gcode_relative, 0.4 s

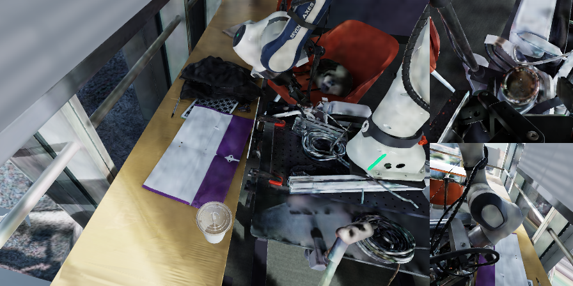R 227 -191 200, -71 -25 -66, -33 94 0, 72. Camera 356 587 753, 17 -63 -76, -97 -26 0

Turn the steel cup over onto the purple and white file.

G91 G1 X-14.6 Y-5.5 Z-29.1 A0.0 B0.0 C0.0 S72.1
